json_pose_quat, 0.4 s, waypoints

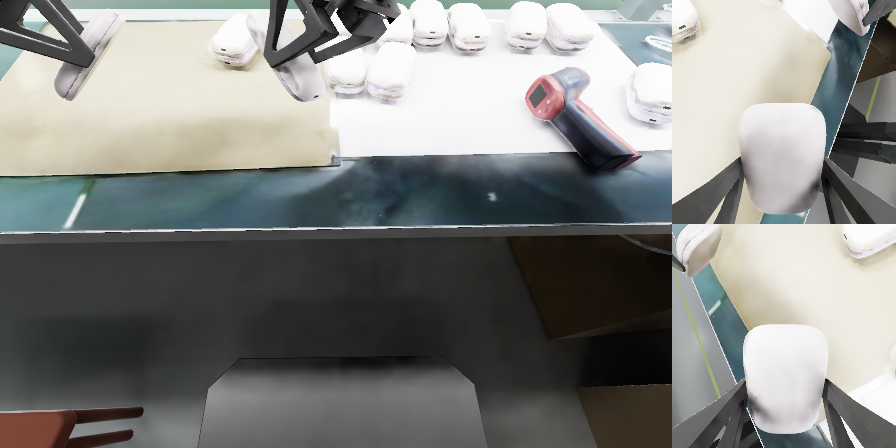R 514 58 109, 1 67 -75, 74 -51 -44, 57. L 506 257 116, -4 -63 -77, -80 -45 41, 57. Base. Camera 219 23 279, 50 -2 -86, -1 -100 1
{"right": {"position": [0.514, 0.058, 0.109], "rotation": [0.323, -0.855, -0.376, -0.150], "gripper": 0.057}, "left": {"position": [0.506, 0.257, 0.116], "rotation": [0.309, 0.840, -0.424, 0.135], "gripper": 0.057}, "base": [0.000, 0.000, 0.000]}

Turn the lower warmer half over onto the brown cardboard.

{"right": {"position": [0.525, 0.081, 0.075], "rotation": [0.163, -0.903, -0.392, -0.059], "gripper": 0.015}, "left": {"position": [0.529, 0.345, 0.102], "rotation": [0.127, 0.888, -0.439, 0.058], "gripper": 0.016}}
